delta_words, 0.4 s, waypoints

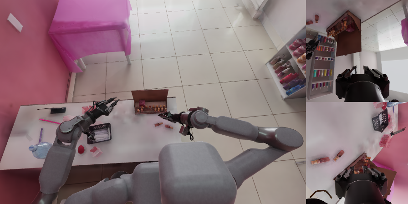R 37 920 330, -65 69 32, -67 -72 20, 26. L -219 767 382, 60 31 74, -77 -2 63, 21. Camera 1045, -1 90 43, 100 1 0

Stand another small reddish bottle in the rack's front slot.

R right 58 down 11 near 27 tipnear 21 cw 12 tipleft 11 open 1 L close 1
